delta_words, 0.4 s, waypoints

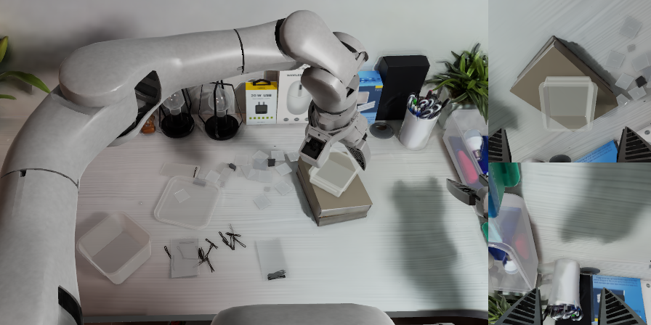R 471 744 595, -6 56 83, -99 7 -12, 63. L 191 690 639, 21 91 37, -82 -5 57, 119. Camera 891, -1 75 66, 100 1 0

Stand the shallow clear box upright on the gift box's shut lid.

R open 2 L left 5 up 11 near 1 tipaway 0 open 1
